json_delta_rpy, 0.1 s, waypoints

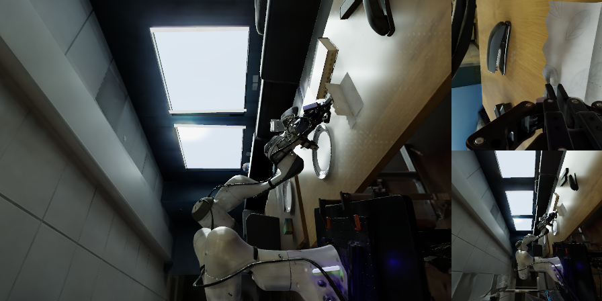R 580 45 71, 36 -81 -47, -22 42 -88, 8. Camera 136 -858 442, 27 96 2, 1 2 -100

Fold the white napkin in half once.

{"arm": {"position": {"x": 2.3, "y": 4.1, "z": -0.9}, "rotation": {"roll": -0.5, "pitch": -0.9, "yaw": 0.5}, "grip": 0.00}}
